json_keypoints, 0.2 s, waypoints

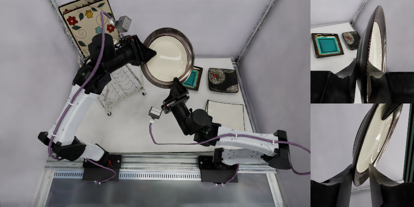R 223 -47 430, 86 48 20, -17 -9 98, 28. L 310 41 508, 70 -71 -10, -57 -64 52, 14. Camera -171 15 969, 49 1 -87, 2 -100 -1
{"right": {"points": [120.3, -104.2, 406.7, 227.3, -44.7, 406.7, 218.9, -49.0, 453.5]}, "left": {"points": [225.9, 126.0, 520.5, 300.0, 30.2, 517.2, 319.6, 52.1, 499.5]}}

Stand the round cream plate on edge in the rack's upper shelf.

{"right": {"points": [89.9, -121.1, 384.5, 199.4, -65.6, 376.2, 191.6, -68.5, 429.6]}, "left": {"points": [226.3, 131.3, 525.3, 305.2, 40.6, 520.5, 316.8, 53.4, 510.3]}}
